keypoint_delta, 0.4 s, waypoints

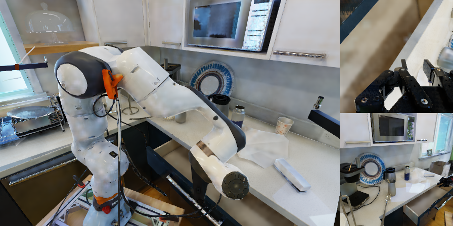R 195 561 524, 9 63 77, -7 -76 64, 36. Camera 626, 0 47 88, 100 0 0

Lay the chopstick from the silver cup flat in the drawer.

R522450613505459540455472510
